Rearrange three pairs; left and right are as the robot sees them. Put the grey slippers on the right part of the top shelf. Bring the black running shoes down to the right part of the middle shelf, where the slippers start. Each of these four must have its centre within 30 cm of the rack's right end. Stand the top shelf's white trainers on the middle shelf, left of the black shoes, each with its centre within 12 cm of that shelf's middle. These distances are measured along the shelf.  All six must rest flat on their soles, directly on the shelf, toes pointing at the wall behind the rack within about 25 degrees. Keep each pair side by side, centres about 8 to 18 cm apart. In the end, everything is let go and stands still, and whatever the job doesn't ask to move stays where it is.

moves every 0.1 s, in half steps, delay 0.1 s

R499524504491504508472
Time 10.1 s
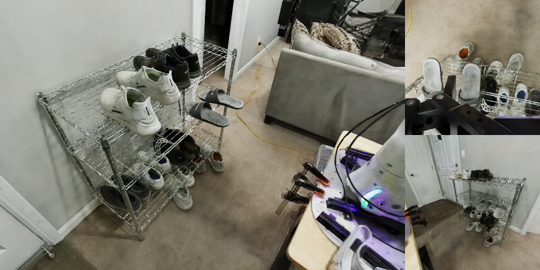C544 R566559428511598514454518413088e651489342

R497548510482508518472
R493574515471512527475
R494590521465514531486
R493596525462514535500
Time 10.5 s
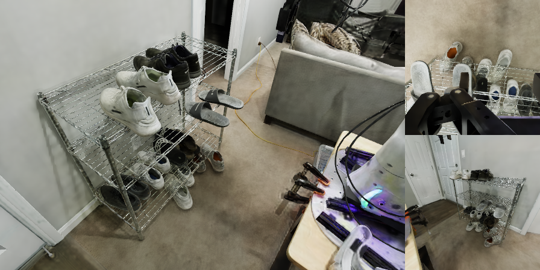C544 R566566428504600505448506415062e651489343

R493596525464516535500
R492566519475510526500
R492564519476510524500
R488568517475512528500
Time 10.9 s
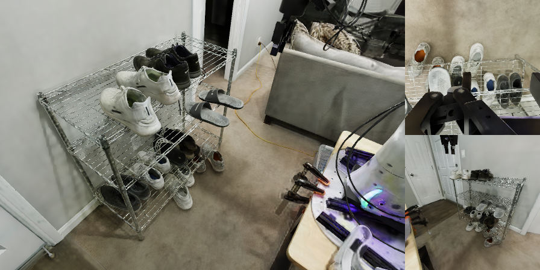C544 R566580431488598487442483420060e648489349

R489552516480510523500
R494564521478512525500
R491570522475514528500
R492556519480510523500
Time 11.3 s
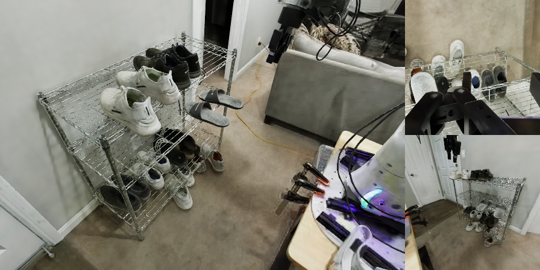C544 R564589432476594476440466428060e645489354

R494566525479514523500
R490572526475518526500
R491556522483514522500
R494566527481516521500
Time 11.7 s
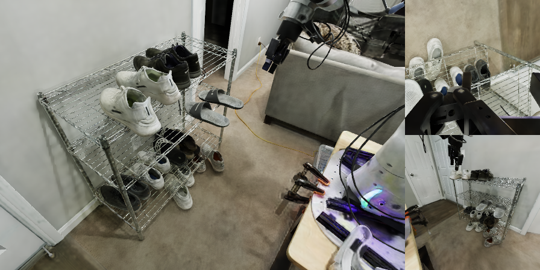C544 R563598434462586466439449439060e639490360

R491572529478520525500
R493556523484516520500
R496566526482520520500
R493570525477524522500
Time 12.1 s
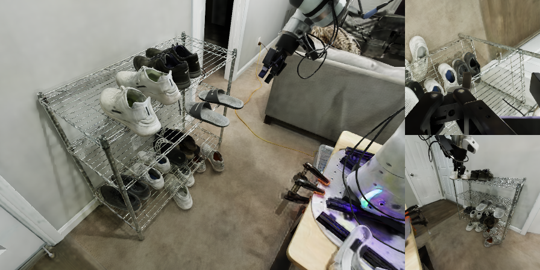C544 R562609437450578462439438451060e633492368

R492548520482518520500
R495560524481522521500
R491564529480528523500
R490546526485520521500
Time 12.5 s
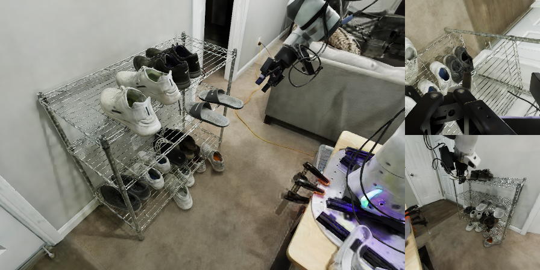C544 R561618439439569462440428466060e627496375

R492558527484524520500
R488564532482528524500
R485574537481536528500
R486586540483538528500
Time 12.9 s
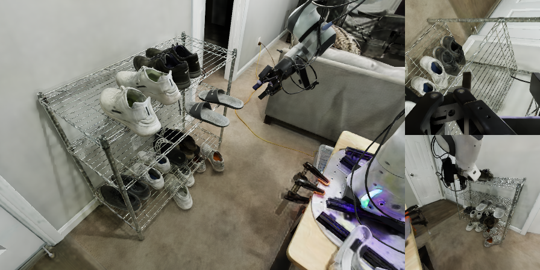C544 R560627442427559466443420482060e622501383

R485592542485542529500
R483590541488544528500
R482588540492546527500
R483584541497546524500
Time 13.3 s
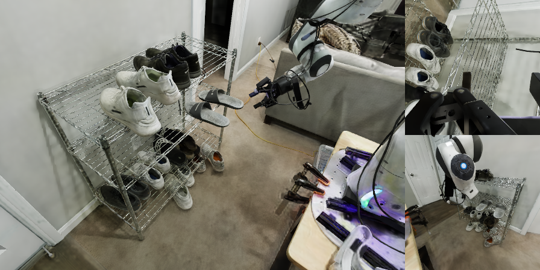C544 R559641446414546480452412502060e616510394

R484580539502548521500
R486578540506548521500
R487574536509550519500
R489572536512550516500
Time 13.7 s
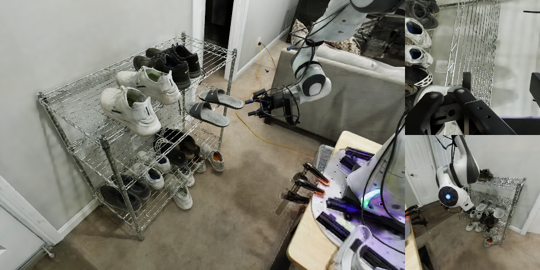C544 R556654452407537503463408513060e613520402

R492572535514552515500
R493570536515552513500
R499548525512536510500
R501544525512532508500
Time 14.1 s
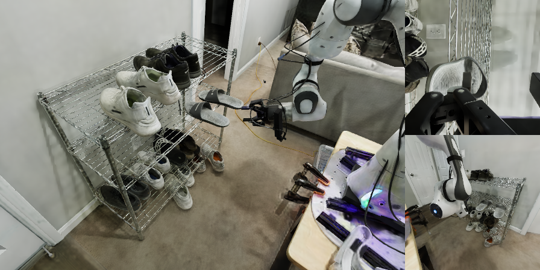C544 R554666456409531529473405516060e609529408

R502536530513532506500
R498534533513532506500
R496526526511524505500
R497524524509520505500
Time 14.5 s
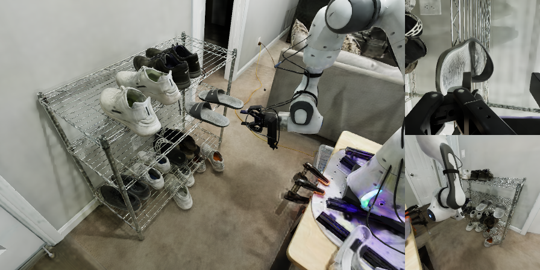C544 R553672458414527544478404516060e608535411

R498522527510520503500
R498520527510518503500e523532528
R497520522510518503500e528532531
R499518523510516503500
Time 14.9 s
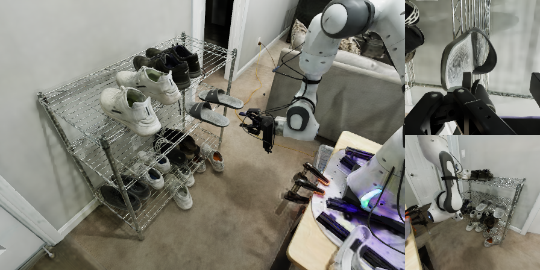C544 R553675459418525551481403516060e607539412

R503518526510518503500
R501520523508516502500
R499514518508512502500e530526526
R498508514506508502500e529520521
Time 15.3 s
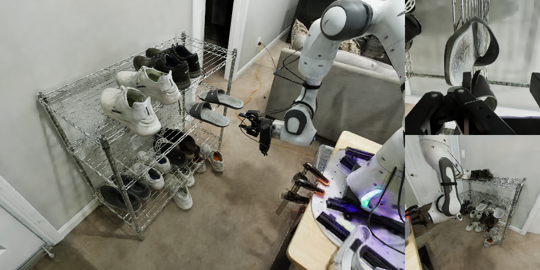C544 R553678461421523557483403515060e609543415

R501502517506506502500
R503500518504506499500
R500500513
R497500510
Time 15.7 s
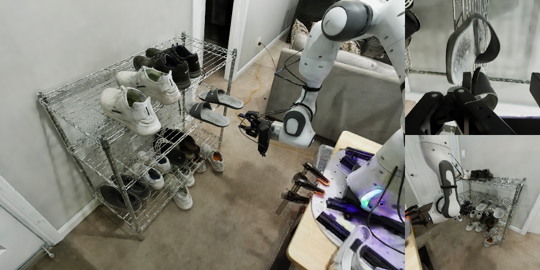C544 R553679461422522559484402514060e612544417

R500502508
R502504507
R503504503
hold
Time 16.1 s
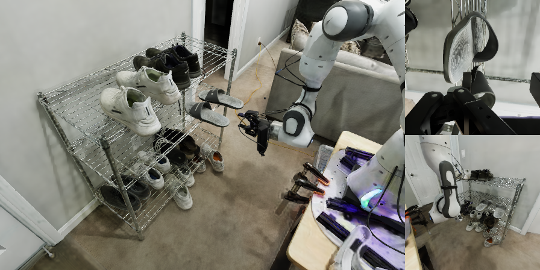C544 R552678462423521560484402513060e613545418

hold
hold
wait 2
R491526508505504506500
R483554516511508512500
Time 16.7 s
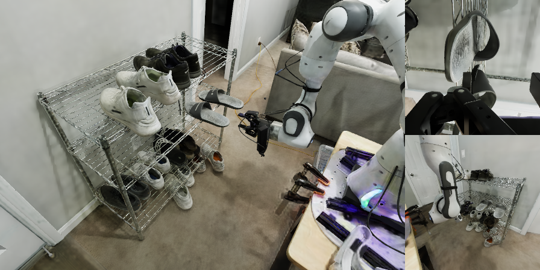C544 R553679463423521561484402513060e613546418

R483558516512510514500e524602537
R478576518514512517500e535634542
R477584527517514520500
R478582533517514520500
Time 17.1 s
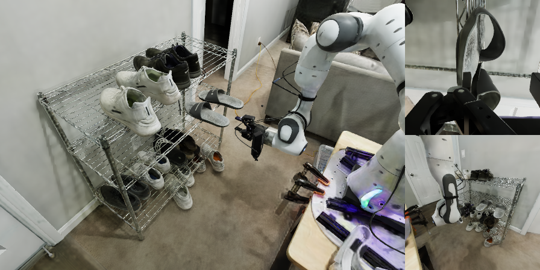C544 R549686464426514565489401509060e614557421

R465572542516510517500e537644517
R454558542514506515500e535624508
R451538546512504514500
R468524536510502509500
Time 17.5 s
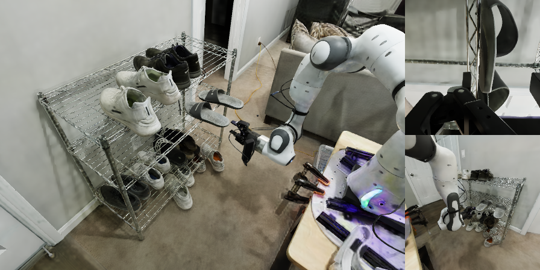C544 R545696470430505571497400503060e618575424

R470518529505498506500
R469512520503494503500e522534503
R466506517501494502500e526528504
R470504516502494501500
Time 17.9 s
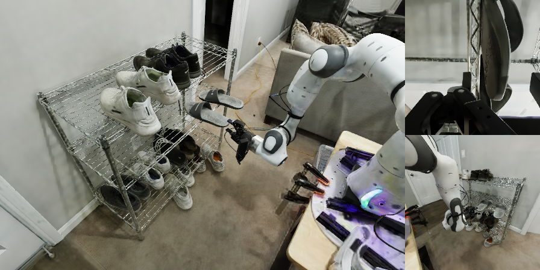C544 R541698475432501573499400501060e620582424

R479504513
R479506506502494501500
R479506502502494501500
R475506499502492501500e513520500
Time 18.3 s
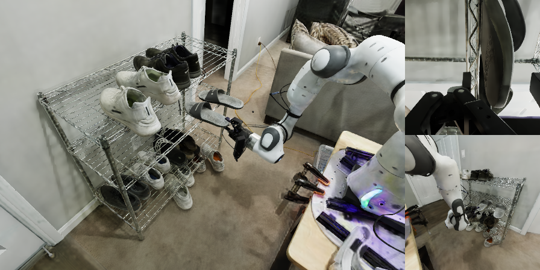C544 R539698479432501573500400501060e622583425

R478508497500492500500e513520500
R482506497500494500500
R491506495
R491506489502494501500
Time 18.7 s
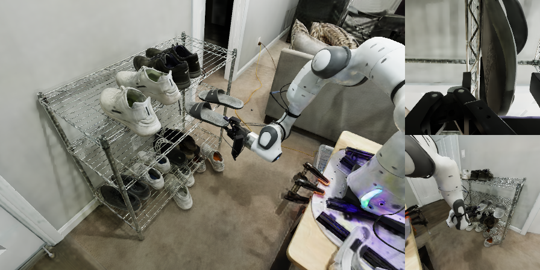C544 R537698481432501573499400501060e623585425

R491506487502492501500
R490506484502492501500
R493504489502494501500
R496504493
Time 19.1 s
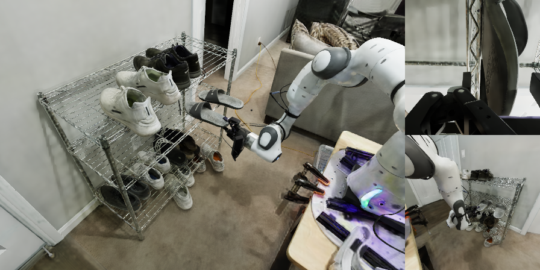C544 R536698480431501572499400500060e624586425

R499502498
hold
hold
hold
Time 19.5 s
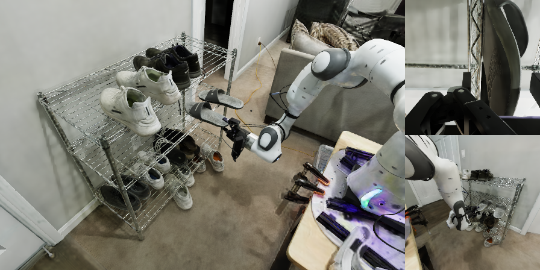C544 R536699479430500571500400500060e624586424

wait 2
R500498500500500500460
R500498500500500500460
R500498500500500500460
R500498500500500500460
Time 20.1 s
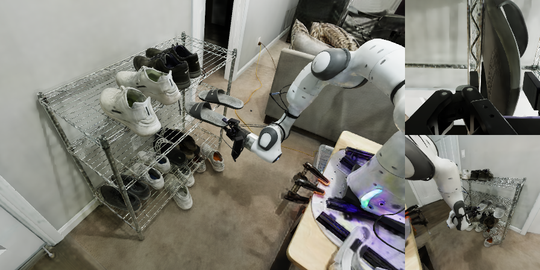C544 R536699480430500571500400500042e624586424

R499498502500500500463
R498498501500500500473
R498498501500500500483
R498500501498500499484e508502502
